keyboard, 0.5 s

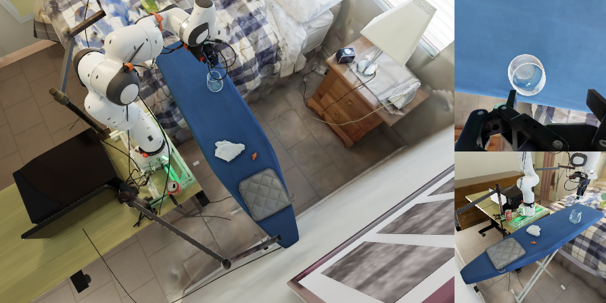R -97 1066 816, -5 100 0, -65 -3 76, 87. Camera 1271, 0 95 30, 100 0 0

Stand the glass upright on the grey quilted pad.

> d15 f35 s3 q1 l1
